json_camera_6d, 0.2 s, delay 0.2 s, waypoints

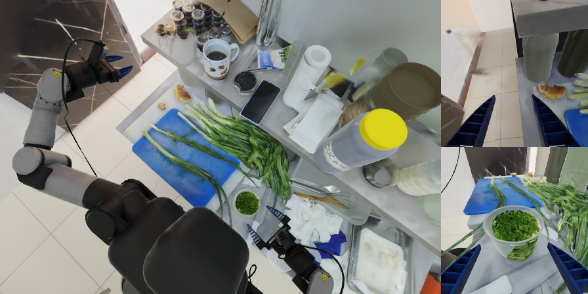R 157 285 889, -63 -59 50, 75 -63 20, 102. L -384 -338 889, 57 -49 66, 73 67 -13, 55. Camera 1014, 0 -31 -95
{"right": {"position": [0.157, 0.285, 0.889], "rotation": [-0.193, -0.505, -0.841, 0.754, -0.625, 0.203], "gripper": 0.102}, "left": {"position": [-0.384, -0.338, 0.889], "rotation": [0.380, -0.554, -0.740, 0.730, 0.672, -0.128], "gripper": 0.055}}

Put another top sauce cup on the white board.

{"right": {"position": [0.157, 0.285, 0.889], "rotation": [-0.193, -0.504, -0.842, 0.753, -0.626, 0.202], "gripper": 0.102}, "left": {"position": [-0.294, -0.407, 0.775], "rotation": [0.395, -0.544, -0.740, 0.728, 0.677, -0.108], "gripper": 0.056}}
